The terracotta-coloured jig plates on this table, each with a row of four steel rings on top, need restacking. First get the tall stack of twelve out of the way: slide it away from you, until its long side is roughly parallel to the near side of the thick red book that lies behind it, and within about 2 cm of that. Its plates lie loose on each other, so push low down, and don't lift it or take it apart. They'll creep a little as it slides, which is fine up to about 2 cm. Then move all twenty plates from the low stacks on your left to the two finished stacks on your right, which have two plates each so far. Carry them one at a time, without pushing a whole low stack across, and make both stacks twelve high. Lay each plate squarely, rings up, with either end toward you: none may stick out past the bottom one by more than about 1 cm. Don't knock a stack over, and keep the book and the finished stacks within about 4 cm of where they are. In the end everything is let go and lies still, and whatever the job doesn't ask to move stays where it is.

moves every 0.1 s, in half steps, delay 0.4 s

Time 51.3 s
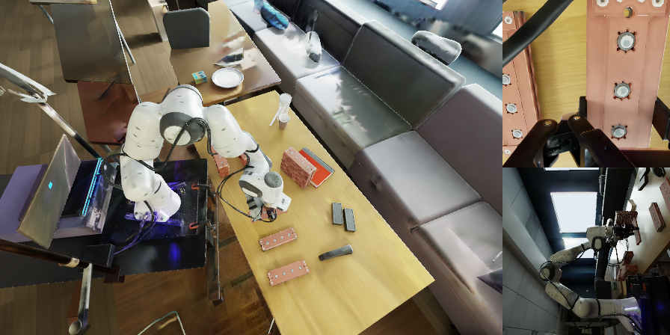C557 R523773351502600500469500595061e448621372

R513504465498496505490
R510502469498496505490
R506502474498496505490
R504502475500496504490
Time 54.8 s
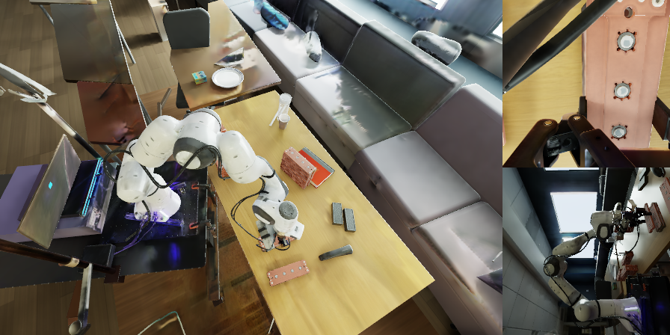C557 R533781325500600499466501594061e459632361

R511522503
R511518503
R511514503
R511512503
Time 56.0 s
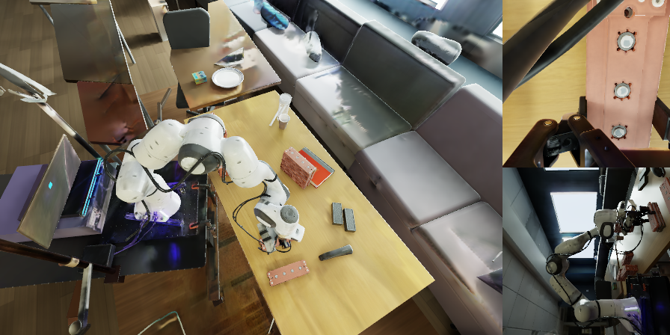C557 R535785325500600500464500593061e462636359

hold
hold
R497506499499502503490
R497512499
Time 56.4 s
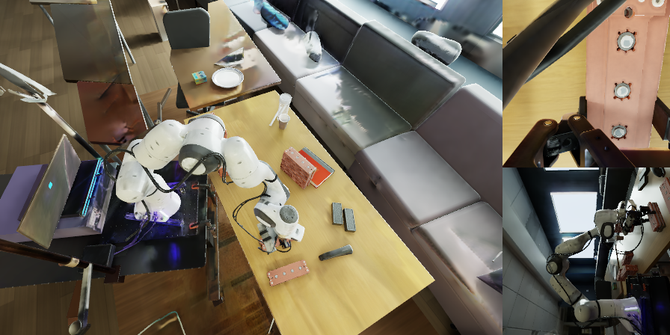C557 R535786325500600500465500593061e462636359

R497512499
R499510498
R500506500500502500514
R502504499500502500512
R502502499500502500512
R500504500500500500505
R497504499
R496506500
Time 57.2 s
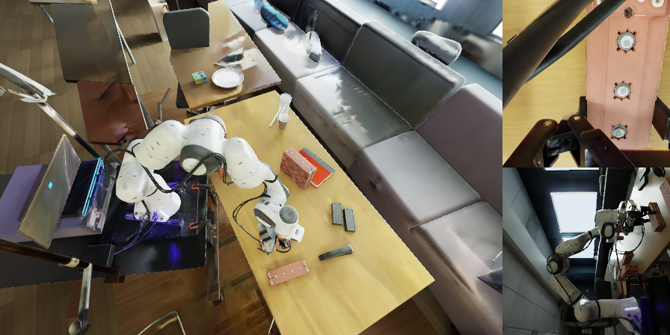C557 R535787325500600500465500594068e462637359

R497504499
R497504499
hold
hold
hold
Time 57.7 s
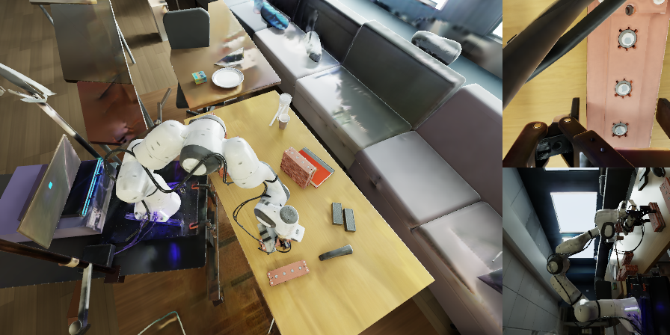C557 R535787325500600500465500594073e462637359

R499486503500500500516
R498472505500500500516
R492448523500500500514
R485426538500502500505
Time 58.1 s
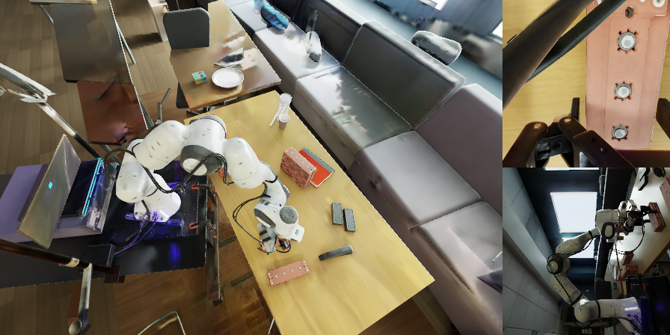C557 R535787325500600500465500594073e462637359

R471418559499506503500
R455418575500512504500
R444428588501518506500
R435438593501522506500
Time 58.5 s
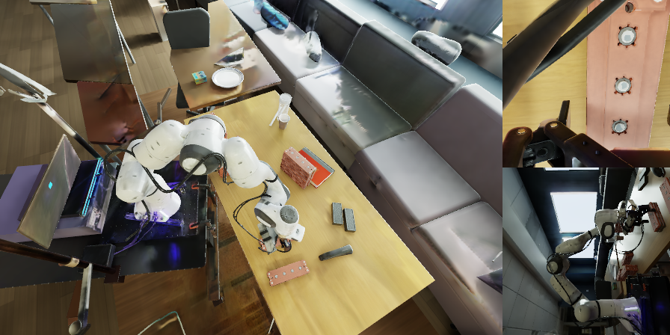C557 R536784326502600500464501593089e461635360

R433444590499524507500
R433450590499528507500
R435454589500530504500
R437458585500532504500
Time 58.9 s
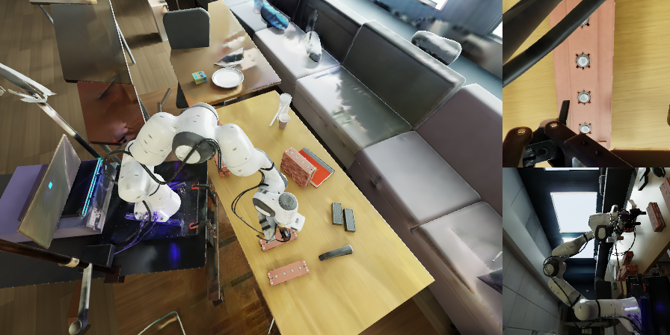C557 R534775338503600500470501595089e456628366

R437462585500534504500
R440464586499536503500
R442466585499536503500
R443470587498538501500
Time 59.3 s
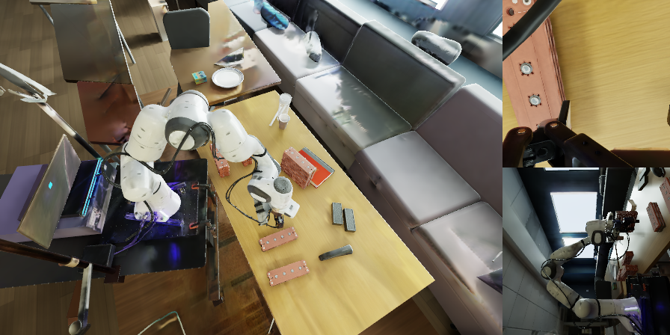C557 R529771350501600500481500598089e450623372

R445472586500540500500
R446474585500540500500
R446476585500542500500
R448476584500542500500
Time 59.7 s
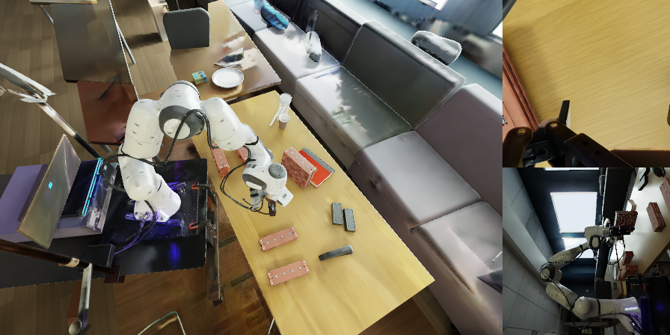C557 R524768363500600500498500600089e445619379

R451478580500540500500
R449478581500542500500
R449480581500542500500
R451482577500540500500e457478513
